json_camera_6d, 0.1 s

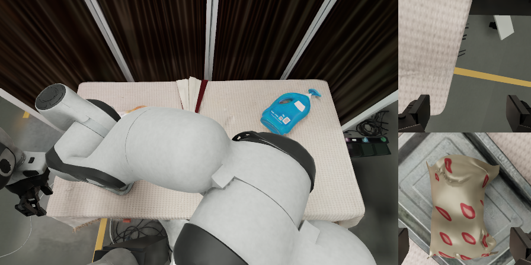R -311 53 747, 1 40 92, 46 81 -36, 85. L -491 221 675, 4 74 67, 23 65 -73, 66. Camera 842, 0 -39 -92
{"right": {"position": [-0.311, 0.053, 0.747], "rotation": [0.889, -0.424, 0.176, 0.459, 0.814, -0.356], "gripper": 0.085}, "left": {"position": [-0.491, 0.221, 0.675], "rotation": [0.972, -0.184, 0.149, 0.234, 0.648, -0.725], "gripper": 0.066}}

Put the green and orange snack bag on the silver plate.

{"right": {"position": [-0.312, 0.052, 0.745], "rotation": [0.889, -0.422, 0.180, 0.459, 0.819, -0.344], "gripper": 0.085}, "left": {"position": [-0.491, 0.221, 0.675], "rotation": [0.972, -0.184, 0.149, 0.234, 0.648, -0.725], "gripper": 0.066}}
